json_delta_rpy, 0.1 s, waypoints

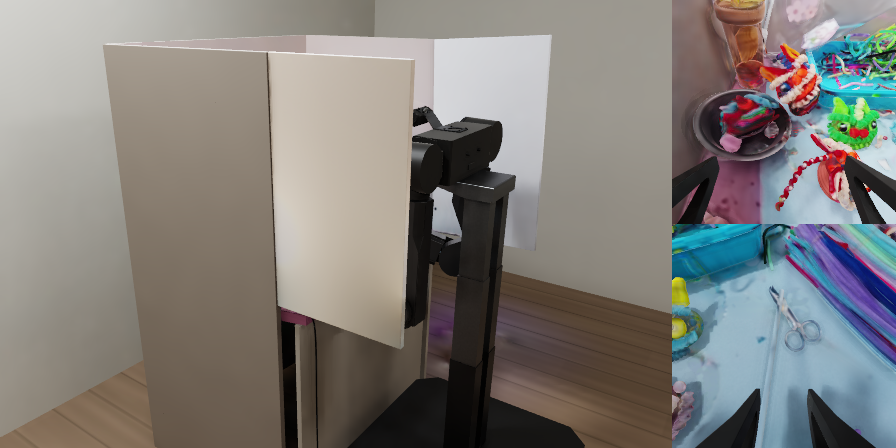R 393 -113 67, 62 -35 -71, -48 -87 1, 35. L 444 222 119, 92 -2 -38, -2 -100 1, 99. Camera -660 1460 798, 55 -76 -34, -81 -58 0

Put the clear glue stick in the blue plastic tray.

{"right": {"position": {"x": -0.3, "y": 25.7, "z": -8.6}, "rotation": {"roll": 2.3, "pitch": 2.9, "yaw": -0.6}, "grip": 0.36}}
